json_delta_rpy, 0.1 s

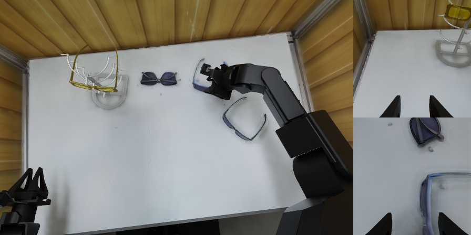R 493 -237 116, 20 51 -84, 92 -39 -1, 43. L 260 320 198, 94 -4 -34, -4 -100 0, 27. Camera 268 -98 833, 17 -2 -99, -11 -99 0

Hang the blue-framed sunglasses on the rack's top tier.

{"right": {"position": {"x": 0.4, "y": -3.6, "z": -1.1}, "rotation": {"roll": -0.2, "pitch": 0.0, "yaw": -0.2}}}
